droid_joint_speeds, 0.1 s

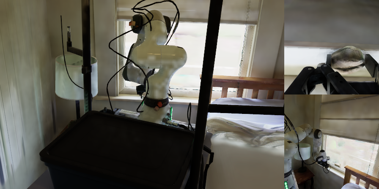R joints 26 60 3 -109 28 192 -20, 581 257 -93, 34 12 -93, -33 94 0, 61. Camera -1393 -417 872, 86 31 -41, 35 -94 3

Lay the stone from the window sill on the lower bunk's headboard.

[0.08, -0.46, -0.07, -0.41, 0.05, -0.09, 0.01, 0.77]
